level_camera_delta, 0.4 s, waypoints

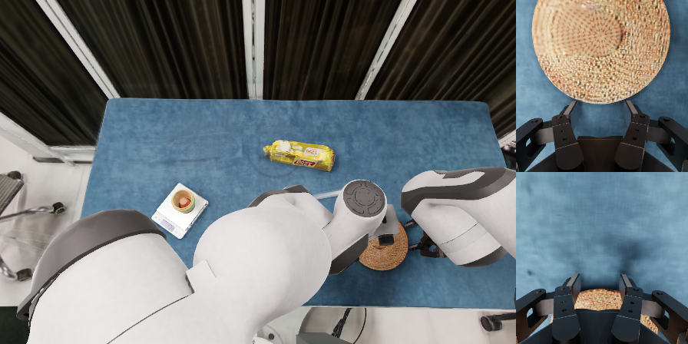R 399 830 168, -14 99 -1, 2 -1 -100, 46. L 223 833 159, 15 99 -2, 3 -3 -100, 54. Camera 851, 0 92 38, 100 0 0

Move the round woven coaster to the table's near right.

R508492500500500503500 L488491500504501498500
